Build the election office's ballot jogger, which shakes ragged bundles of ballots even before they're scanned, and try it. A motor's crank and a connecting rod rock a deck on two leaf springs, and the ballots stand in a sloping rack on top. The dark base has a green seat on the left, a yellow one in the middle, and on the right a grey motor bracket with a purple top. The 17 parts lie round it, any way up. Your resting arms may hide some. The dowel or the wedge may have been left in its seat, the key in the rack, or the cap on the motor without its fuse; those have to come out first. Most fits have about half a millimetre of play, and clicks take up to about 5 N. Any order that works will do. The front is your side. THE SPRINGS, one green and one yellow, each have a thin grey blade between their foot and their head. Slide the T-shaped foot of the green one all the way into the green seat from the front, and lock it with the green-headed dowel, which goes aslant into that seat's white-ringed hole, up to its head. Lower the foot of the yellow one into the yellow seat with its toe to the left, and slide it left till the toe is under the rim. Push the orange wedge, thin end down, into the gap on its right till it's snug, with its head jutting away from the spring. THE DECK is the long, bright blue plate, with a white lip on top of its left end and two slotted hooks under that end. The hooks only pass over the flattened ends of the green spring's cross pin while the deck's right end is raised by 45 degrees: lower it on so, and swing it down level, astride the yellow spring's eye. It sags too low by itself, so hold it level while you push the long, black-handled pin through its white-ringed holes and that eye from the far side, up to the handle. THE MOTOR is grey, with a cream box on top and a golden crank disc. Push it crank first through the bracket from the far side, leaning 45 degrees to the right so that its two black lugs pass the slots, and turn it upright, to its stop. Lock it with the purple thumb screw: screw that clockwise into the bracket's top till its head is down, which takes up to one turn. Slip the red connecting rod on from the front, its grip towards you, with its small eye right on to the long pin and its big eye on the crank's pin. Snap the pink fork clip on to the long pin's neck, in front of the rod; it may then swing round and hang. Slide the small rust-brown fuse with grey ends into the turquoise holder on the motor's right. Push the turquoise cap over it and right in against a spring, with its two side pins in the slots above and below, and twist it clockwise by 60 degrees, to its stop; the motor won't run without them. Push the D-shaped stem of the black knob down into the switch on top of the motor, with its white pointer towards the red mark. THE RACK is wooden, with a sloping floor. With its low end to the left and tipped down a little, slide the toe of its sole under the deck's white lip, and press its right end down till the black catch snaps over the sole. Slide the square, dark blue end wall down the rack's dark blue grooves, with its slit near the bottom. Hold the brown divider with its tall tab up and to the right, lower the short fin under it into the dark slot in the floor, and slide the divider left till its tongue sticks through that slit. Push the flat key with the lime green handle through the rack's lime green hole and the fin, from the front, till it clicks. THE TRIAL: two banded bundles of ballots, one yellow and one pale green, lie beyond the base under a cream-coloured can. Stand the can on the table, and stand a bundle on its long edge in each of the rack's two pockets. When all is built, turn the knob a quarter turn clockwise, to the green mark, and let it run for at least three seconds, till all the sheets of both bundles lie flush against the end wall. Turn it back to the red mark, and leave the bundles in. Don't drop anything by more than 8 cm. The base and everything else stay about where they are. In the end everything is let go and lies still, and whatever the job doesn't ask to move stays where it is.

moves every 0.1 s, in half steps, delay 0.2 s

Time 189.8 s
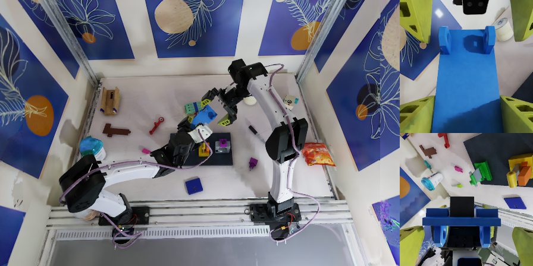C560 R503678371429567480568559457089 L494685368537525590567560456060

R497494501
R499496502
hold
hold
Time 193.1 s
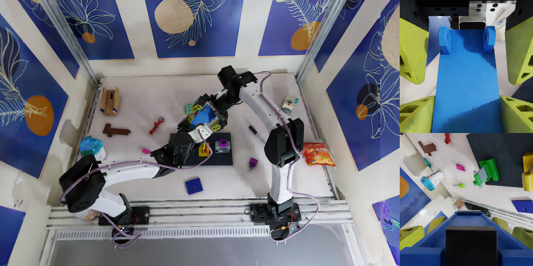C560 R495683368427566479567560457089 L494685368537525590567560456060

R501506503
R500504500
R500504500
hold
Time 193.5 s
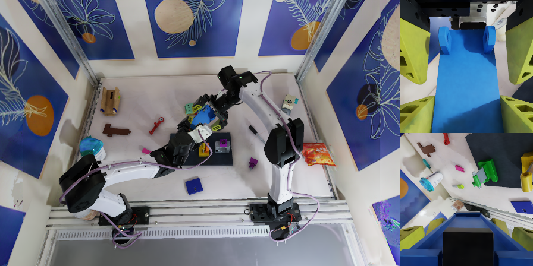C560 R495684368428566480567560457089 L494685368537525590567560456060

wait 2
R499502502498500499460
R499502502498500499460
R499502502498500499460
R500502500498500499460
R500502500500500500460
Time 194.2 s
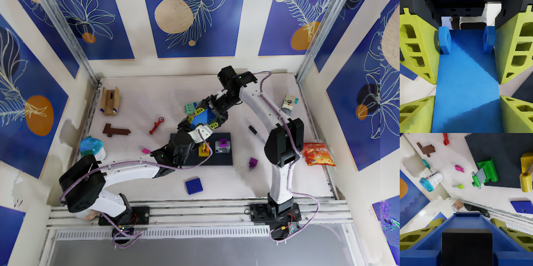C560 R495684368428566480567560457060 L494685368537525589567560456060

R500502500500500500460
hold
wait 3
L500500500499500502520
L500502500499500502520
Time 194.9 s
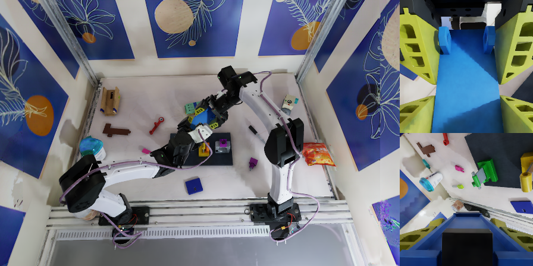C560 R495684368428566480567560457060 L494685368537525589567560456060

L496502498499498502519
L495504497
L488502483498496504500
L478502472497494505500
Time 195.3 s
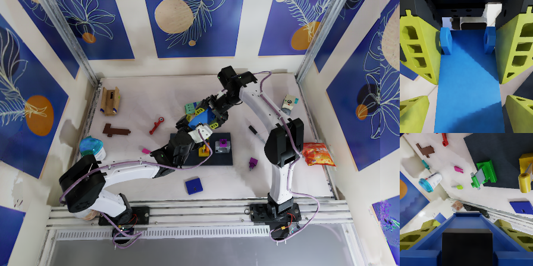C560 R495684368429567480568559457060 L494685368537525589567560456079

L472498462497494505500
L466494464498492504500
L465498472497492501500
L468504478497490501500
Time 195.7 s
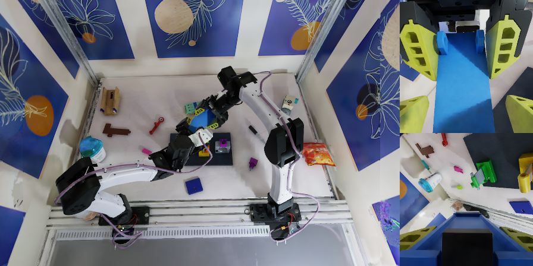C560 R495684368429567480568559456060 L494684364539526589565561454079

L469508481496490503500
L475508488497490501500
L477502487498494499500
L480496482500496496500
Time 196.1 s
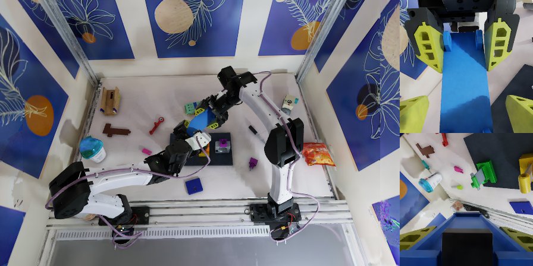C560 R495684368429567480568559457060 L493683360538526589564561454079

L481496484
L483498490499494497500
L482504500498492499500
L484508501498492499500
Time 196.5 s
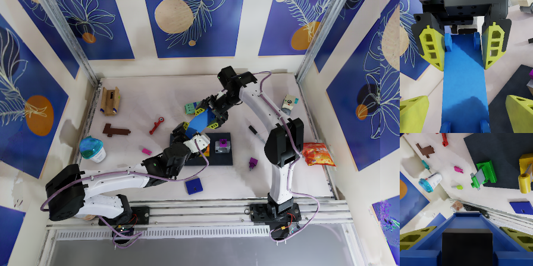C560 R495684368429567480568559457060 L492681357540524588564561454079

L484506501498492499500
L484506501498492499500
L486506502498494499500
L488504501
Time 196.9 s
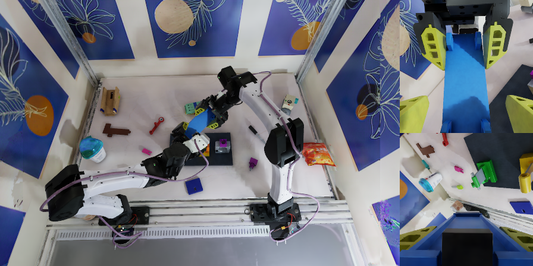C560 R495684368428567480568559457060 L491682357539524589565561455079

L494502499
hold
hold
hold
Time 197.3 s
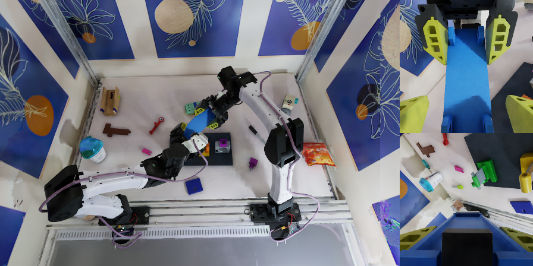C560 R495684368428567480568560457060 L490682357537525589566560456079

hold
R498498504508494502490 L493516492492506512511
R497498507517490506490 L484530483486512524511
R494498508531482510490 L478534476483518527505
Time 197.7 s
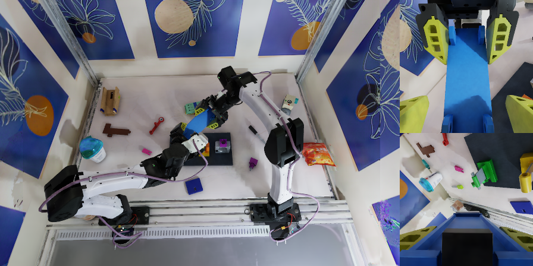C560 R495684368428567480568560457060 L490682357537525589566561456081

R492498507541474513490 L477532469482522529500
R493494506549470514490 L477534469482524529500
R492484503556468518490 L476536466481524531500
R493478501559466519490 L474534466481526531500
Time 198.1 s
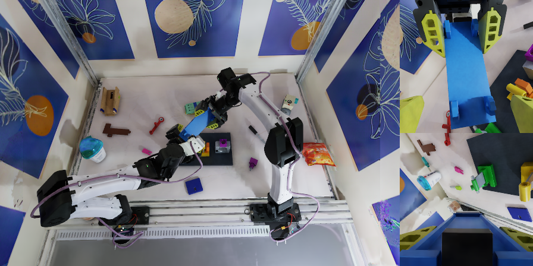C560 R494687369428566480568564466060 L486684353539534585558563448089

R494470499561466520490 L473530463480526528500
R492466503563466521490 L473522463481526526500
R493468501561466520490 L474518461482528525500
R493472501562468518490 L467512449475534524500
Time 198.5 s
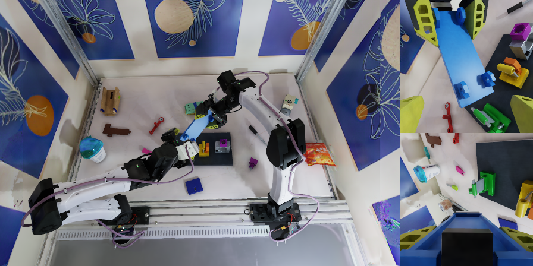C560 R494688369426565483567573490060 L481687349542545579547563438089

R493472501562468518490 L459502438471540524500
R492472503564468519490 L455490428466548519500
R491468505565468518490 L456484419464552516500
R490468506565468518490 L466484422462556511500
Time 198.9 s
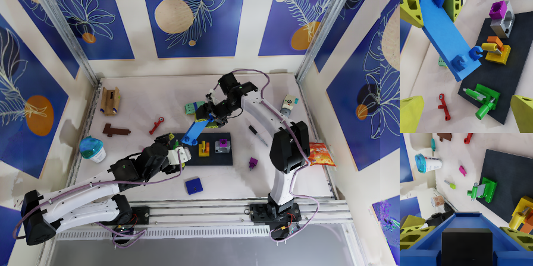C560 R494689368424564487562577515060 L473689342545558568533560427089

R488468506565468518490 L477484427462560506500
R489470504567468518490 L500480462463558498500
R491470505567468518490 L523472493466556488500
R491468505565470518490 L543472525467552482500
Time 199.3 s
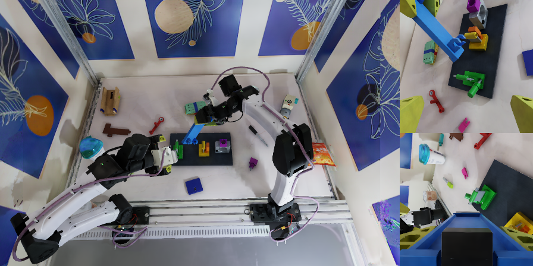C560 R493689368422562490554574540060 L465686336552569550518548414089

R489466508563472517490 L553480543467550480500
R490464506555478515490 L548478534475542477500
R490464506555478515490 L548472538476538471500
R490466506556476513490 L547462545477534465500
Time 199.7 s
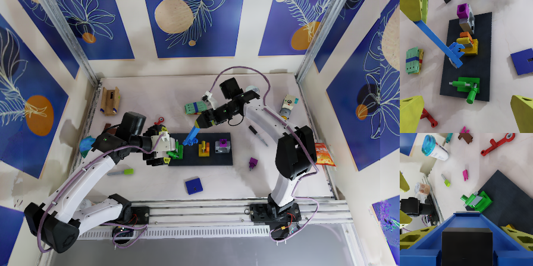C560 R493690367420560494544565562060 L467686344560575528506530405089

R492466507549480512490 L542466542480528468500
R490466506551480513490 L538476547478524467500
R491468505554478512490 L538474547478522463500
R493466506549480512490 L534472549481518465500
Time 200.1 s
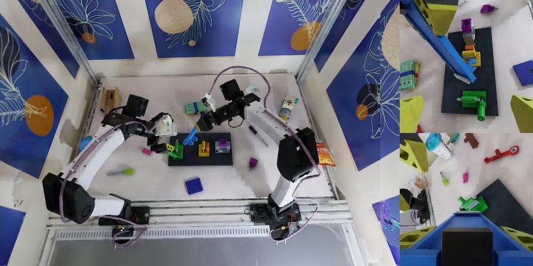C560 R492690367419558496536555575060 L471685353569571514500519402089

R491464505554480512490 L534482549483514465500
R493464506554480512490 L535484543486512469500
R493464506549482512490 L534484545490510471500
R492464507552482511490 L536488537494508475500
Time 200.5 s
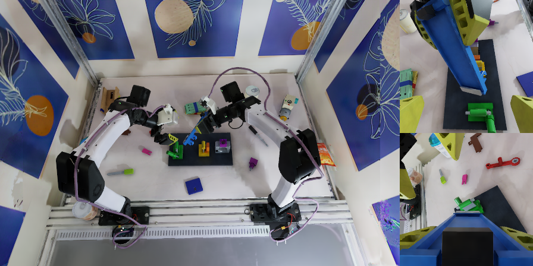C560 R492691367417556498528544586060 L475685362577564505498509400089

R491464509552482511490 L534492525496506480500
R492466507549482512490 L536494517497506483500
R492464507543486512490 L532494513496506485500
R492464507544486510490 L531500504495508487500
